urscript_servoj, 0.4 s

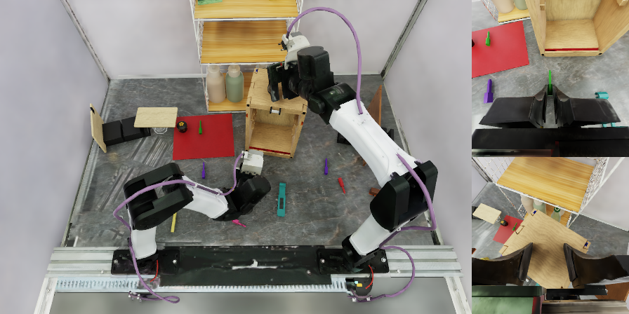R joints 25 94 91 -25 3 0, 436 -99 289, 82 36 -45, 40 -92 0, 70. L joints -65 107 43 27 -51 -26, 278 -6 36, 92 -13 -37, -16 -99 -5, 10. Camera -189 12 955, 50 2 -87, 0 -100 -3
servoj([0.4294, 1.6381, 1.5939, -0.4434, 0.0458, 0.0002]) # right
rq_move(43) # right
servoj([-1.1389, 1.8710, 0.7568, 0.4690, -0.8928, -0.4565]) # left
rq_move(224) # left

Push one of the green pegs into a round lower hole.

servoj([0.4266, 1.6458, 1.5881, -0.4705, 0.0332, 0.0005]) # right
rq_move(42) # right
servoj([-1.2493, 2.0369, 1.0475, 0.3384, -0.9890, -0.5503]) # left
rq_move(255) # left
